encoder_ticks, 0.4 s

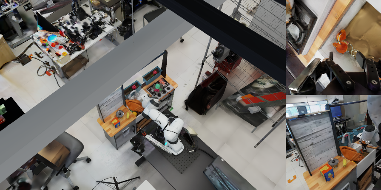R joints 13 82 -39 -92 -34 198 10, 654 -226 159, 42 -38 -83, -51 66 -56, 58. Camera -612 942 3153, 39 -34 -86, -64 -76 1
2191,2981,1608,1004,1656,4302,2163,58

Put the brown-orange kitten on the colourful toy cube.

2156,3007,1619,1054,1645,4309,2147,58
